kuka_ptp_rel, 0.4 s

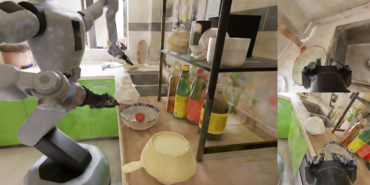R joints -90 26 40 117 18 9 -51, 360 -178 98, 36 79 -50, 89 -13 44, 26. L joints 89 32 34 -102 -131 -38 -19, 194 822 84, 39 72 -57, 57 -68 -47, 27. Camera 573 -773 392, -18 92 -35, 98 19 1

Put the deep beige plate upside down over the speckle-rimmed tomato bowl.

R: PTP_REL {A1 8.78, A2 2.37, A3 -12.35, A4 2.73, A5 -6.65, A6 -8.22, A7 4.63}
R: GRIP(26.3)
L: PTP_REL {A1 -0.64, A2 -7.53, A3 -5.04, A4 9.48, A5 4.23, A6 6.52, A7 -1.65}
L: GRIP(26.9)
